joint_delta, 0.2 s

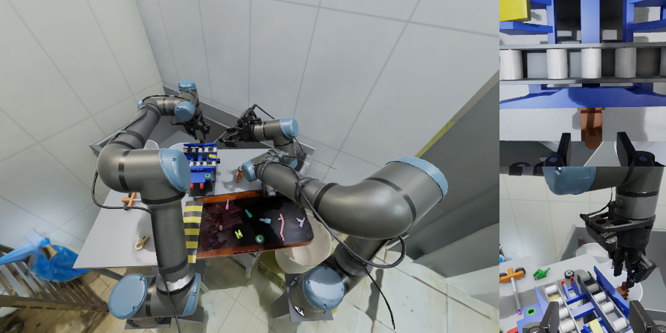R joints -60 -99 -112 -1 122 -17, 563 25 369, 39 82 -42, 90 -43 0, 65. L joints -89 -125 -64 -80 89 180, 737 180 200, -1 0 -100, -2 100 0, 44. Camera -92 -51 951, 63 -4 -77, -4 -100 2

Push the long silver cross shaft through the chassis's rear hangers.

R500500500500500500499 L517544460502507429501
